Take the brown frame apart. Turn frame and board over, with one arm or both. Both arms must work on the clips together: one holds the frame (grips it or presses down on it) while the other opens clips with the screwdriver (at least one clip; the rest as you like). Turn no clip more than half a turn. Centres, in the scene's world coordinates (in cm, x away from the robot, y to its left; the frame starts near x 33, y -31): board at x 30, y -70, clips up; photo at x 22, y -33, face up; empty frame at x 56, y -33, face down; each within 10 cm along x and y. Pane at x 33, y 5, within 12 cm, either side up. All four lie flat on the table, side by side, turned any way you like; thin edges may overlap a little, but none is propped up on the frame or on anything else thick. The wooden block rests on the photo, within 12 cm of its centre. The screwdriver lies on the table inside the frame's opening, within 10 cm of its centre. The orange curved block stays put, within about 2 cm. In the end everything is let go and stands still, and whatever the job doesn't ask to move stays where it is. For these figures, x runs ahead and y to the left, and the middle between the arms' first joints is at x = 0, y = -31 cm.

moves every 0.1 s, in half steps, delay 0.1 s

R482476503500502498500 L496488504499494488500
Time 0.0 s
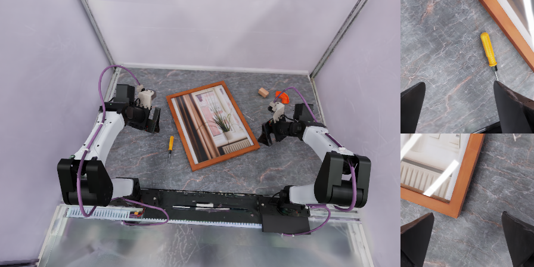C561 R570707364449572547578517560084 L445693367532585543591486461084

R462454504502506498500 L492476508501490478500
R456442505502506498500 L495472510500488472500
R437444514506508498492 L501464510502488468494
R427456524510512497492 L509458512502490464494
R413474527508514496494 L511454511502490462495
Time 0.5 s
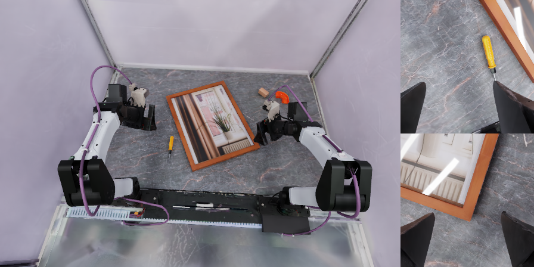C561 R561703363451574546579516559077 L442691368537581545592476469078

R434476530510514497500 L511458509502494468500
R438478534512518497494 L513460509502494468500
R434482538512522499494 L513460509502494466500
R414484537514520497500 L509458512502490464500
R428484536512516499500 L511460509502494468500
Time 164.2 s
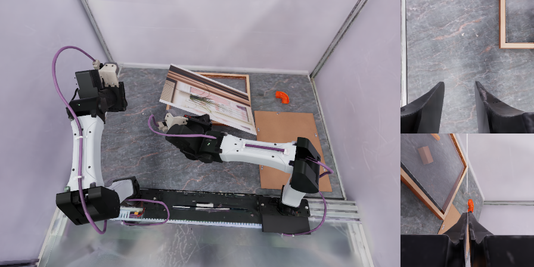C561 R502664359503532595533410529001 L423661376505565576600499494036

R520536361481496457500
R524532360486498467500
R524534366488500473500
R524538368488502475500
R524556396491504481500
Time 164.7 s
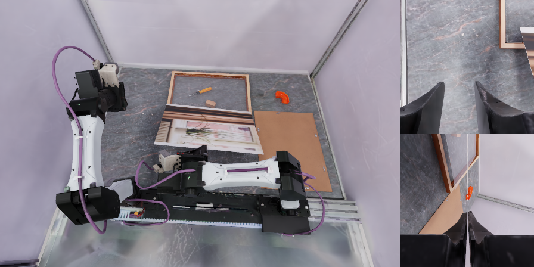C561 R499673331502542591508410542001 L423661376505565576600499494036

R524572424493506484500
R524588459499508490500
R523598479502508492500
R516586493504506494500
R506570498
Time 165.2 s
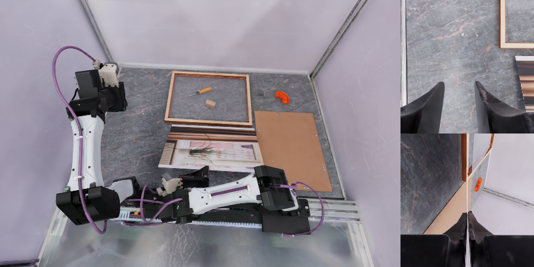C561 R503690319508545589500411545001 L423661376505565576600499494036

R500550502
R498544504
R500532504
R502522504
R502534494494500496521
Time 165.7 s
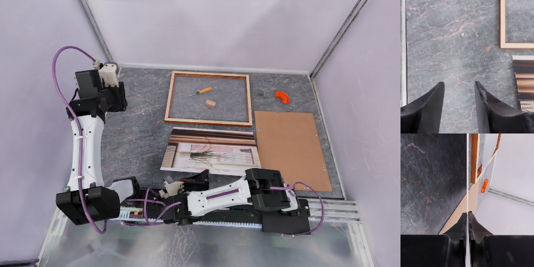C561 R502696319506544590503410544001 L423661376505565576600499494036

R503550486486502497521
R503564482480502495522
R503568480480500493506
R503570482478498493508
R505572484478498493505
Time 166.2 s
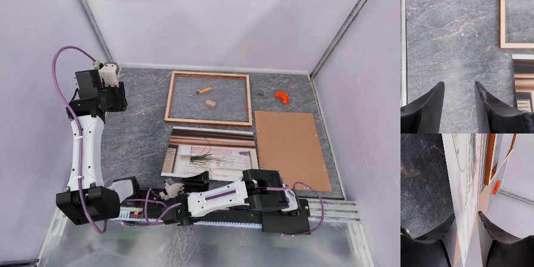C561 R502704317506551585506414551026 L423661376505565576600499494036

R503572486478498493508
R501572488478498495505
R502568494480500495507
R504562498482500495500
R504554500486500495505
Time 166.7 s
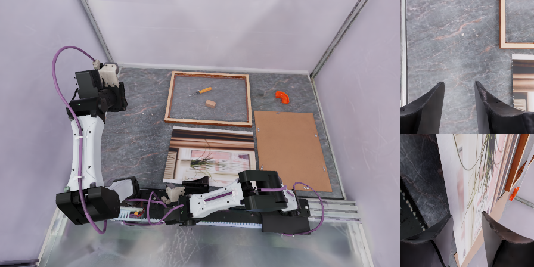C561 R502715314505562578505422562036 L423661376505565576600499494036

R506548504486500493500
R508534494492502492500
R507524484494502492500
R506514474498502492500
R506508466498502494500
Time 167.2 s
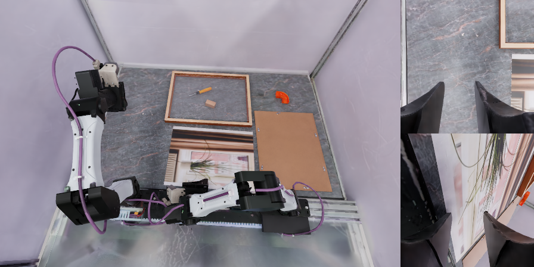C561 R502722313505567574505426567039 L423661376505565576600499494036

R505466486502502494500
R504428508
R508426564508504496500
R510432606514502497500
R514442641520502497500
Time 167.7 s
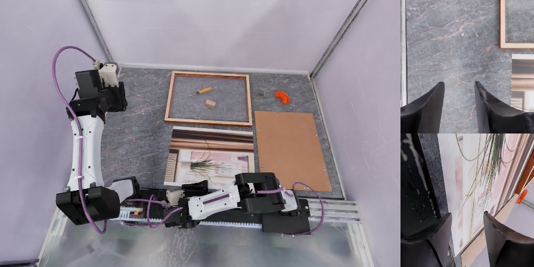C561 R502718312506567574504426567039 L423661376505565576600499494036

R515454657526500494500
R507462654526496494495
R499462650528492496495
R495456651528492498494
R493450653530492500500
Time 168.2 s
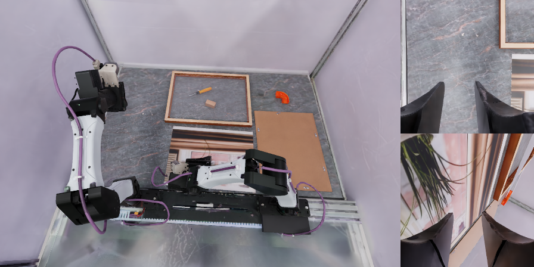C561 R507715342510560580502420560035 L423661376505565576600499494036

R491448655530494502500
R491448655530494502500
R493456647528496502500
R492466641524496501500
R496488626518496499500
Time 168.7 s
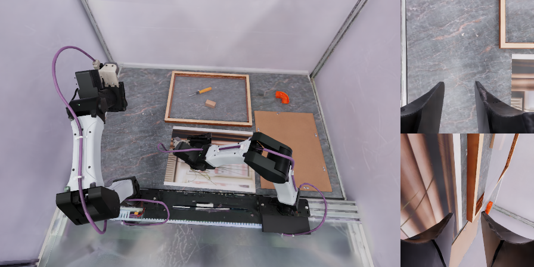C561 R507711367508551586503414551033 L423661376505565576600499494036

R495510617510496495500
R487510583506494500500
R477496553506494504500
R474484528506494508500
R473482518504496508500
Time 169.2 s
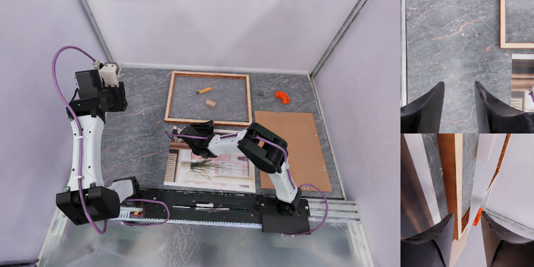C561 R510714382510547588499412547033 L423661376505565576600499494036

R477486515504498508500
R479486513502498508500
R483490511502498506500
R492500506
R498504502
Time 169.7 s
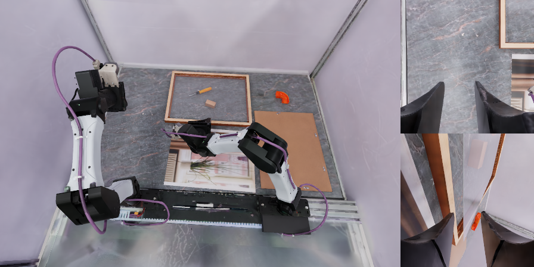C561 R507711384508545589501411545033 L423661376505565576600499494036

R502506502
R502502502
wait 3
R496500504
R492502508
R489504513
